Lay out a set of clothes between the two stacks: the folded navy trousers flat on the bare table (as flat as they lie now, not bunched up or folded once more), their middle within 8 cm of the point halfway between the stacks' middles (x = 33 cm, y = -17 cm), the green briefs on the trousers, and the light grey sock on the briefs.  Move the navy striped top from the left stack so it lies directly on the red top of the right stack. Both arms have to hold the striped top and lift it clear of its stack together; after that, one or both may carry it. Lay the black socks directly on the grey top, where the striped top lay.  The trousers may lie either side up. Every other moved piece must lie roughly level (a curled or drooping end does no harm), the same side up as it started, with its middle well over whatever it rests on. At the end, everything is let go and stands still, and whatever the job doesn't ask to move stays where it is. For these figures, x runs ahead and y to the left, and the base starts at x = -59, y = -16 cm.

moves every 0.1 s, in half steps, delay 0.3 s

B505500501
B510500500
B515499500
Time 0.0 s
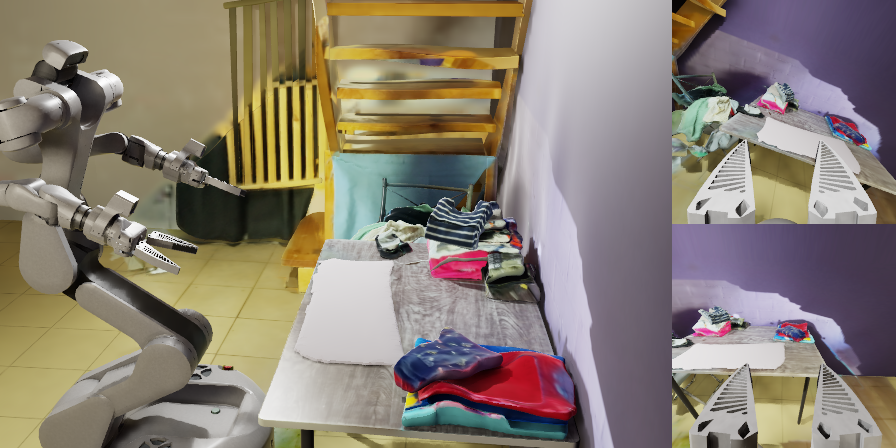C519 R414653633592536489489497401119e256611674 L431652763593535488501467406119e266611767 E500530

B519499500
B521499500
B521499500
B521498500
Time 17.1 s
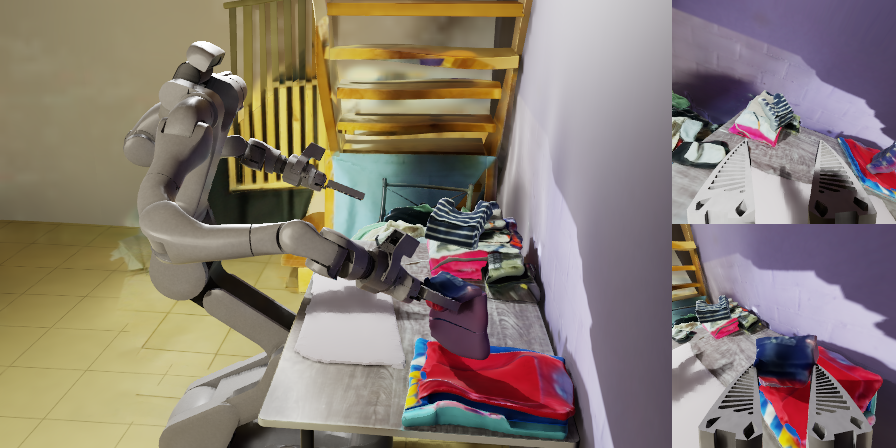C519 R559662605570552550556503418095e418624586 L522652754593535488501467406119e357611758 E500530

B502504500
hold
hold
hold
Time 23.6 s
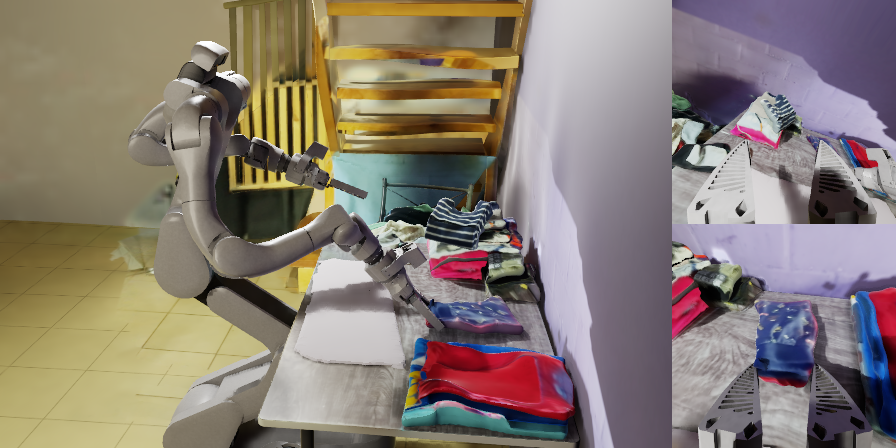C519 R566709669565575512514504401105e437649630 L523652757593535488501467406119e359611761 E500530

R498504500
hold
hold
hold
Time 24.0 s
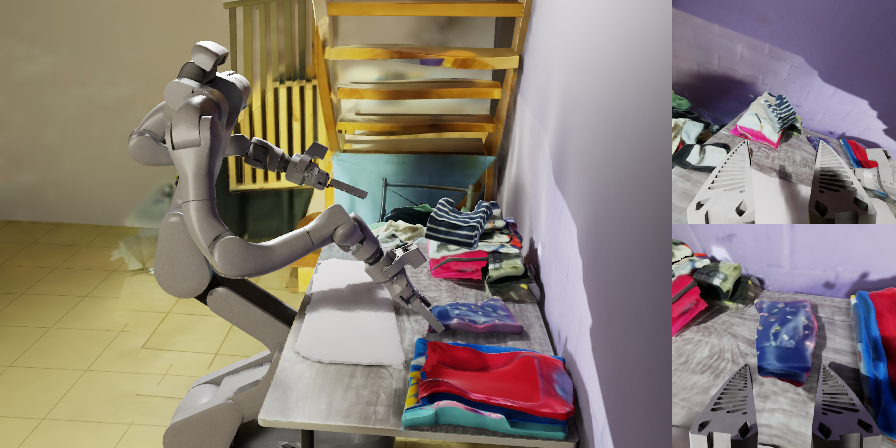C519 R566709668565575512515503401118e438649630 L523652757593535488501467406119e359611761 E500530

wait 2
R494470501 L500500500500500500460
R490440499 L500500500500500500460
R496450498 L500500500500500500460e497494541
R497452508502498496500 L500500500500500500462e497492555
R497438508 L498502498502502500472
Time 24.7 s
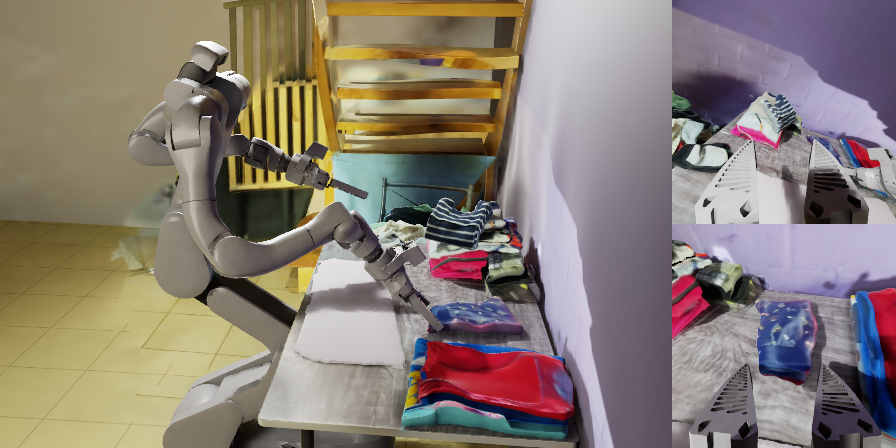C519 R565706668564576512515503401118e438649630 L523652757593535488501467406086e359611761 E500530

R495440509500498496500 L498502500500500500495
R506448530501490490479e505492475 Le500490550
R516446546504484483479e502488453 Le502490564
R521448538504486483491
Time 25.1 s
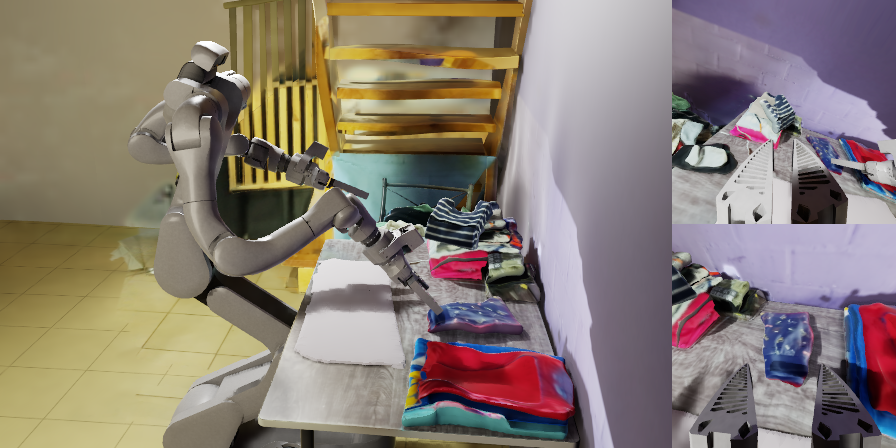C519 R564695669565575513516503401118e440649631 L523652756593535488501467406034e359610767 E500530

R523452540502486482483
R522454550504482479482 Le503492542
R522456546504482481491e502486464 Le506492548
R525458541504482483488
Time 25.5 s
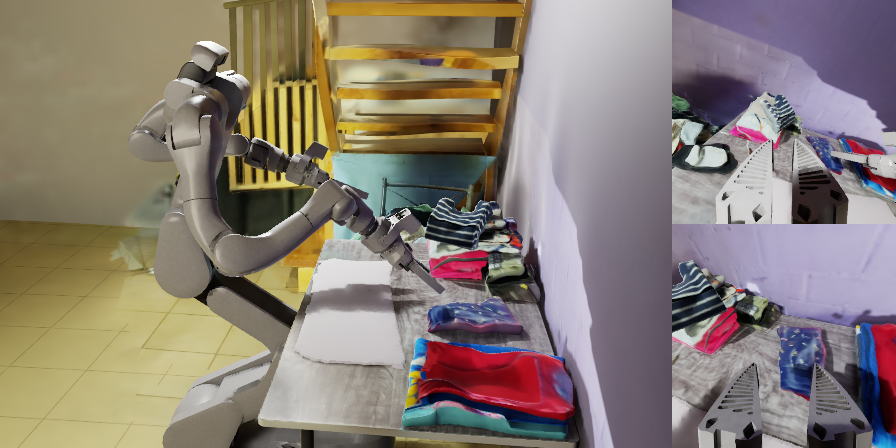C519 R566686678570568522526504404091e440647626 L523652756593535488500467406035e359609773 E500530

R532456547504478483487
R529466537503482488493
R534468534503478490491 Le503494528
R540466546505472489491 Le505494528
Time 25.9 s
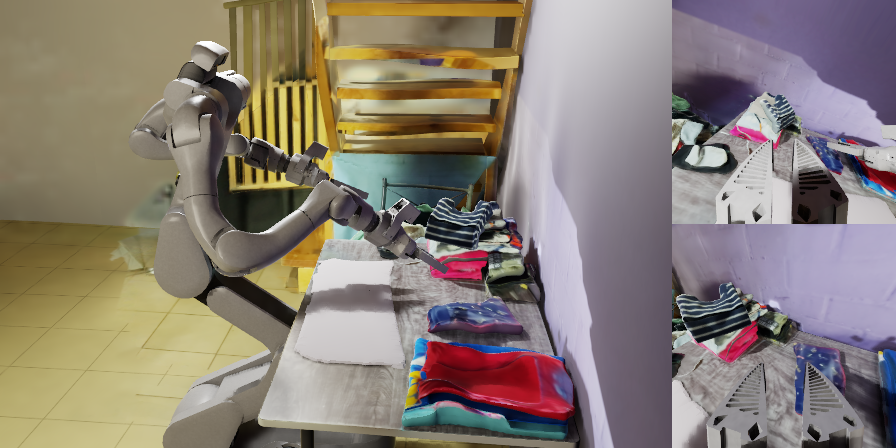C519 R570678690573559535541504409066e441645620 L523652756593535488500467406035e359608777 E500530

R537470526503482490495
R540472527503480492493
R541474543505470493493
R539474521503482494500
